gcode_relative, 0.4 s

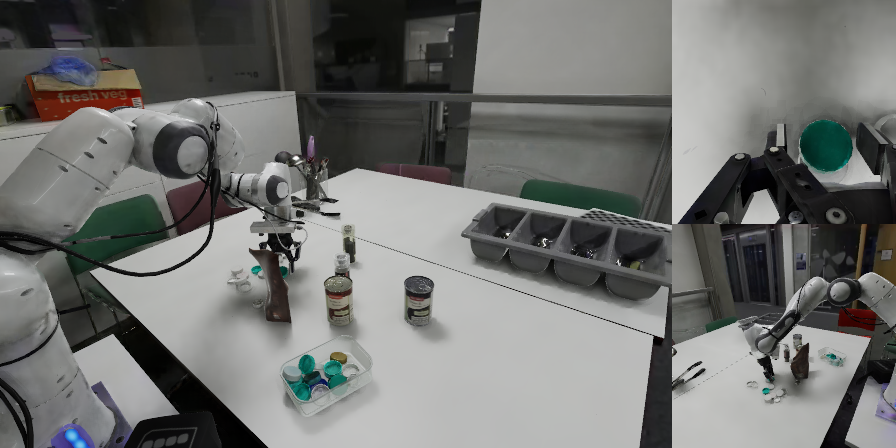R 622 162 23, -21 -16 -96, -57 82 -1, 57. Camera 30 -659 636, 66 63 -42, 67 -74 -6

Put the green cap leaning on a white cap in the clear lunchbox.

G91 G1 X-0.1 Y0.3 Z-0.3 A0.2 B-0.2 C0.0 S56.3
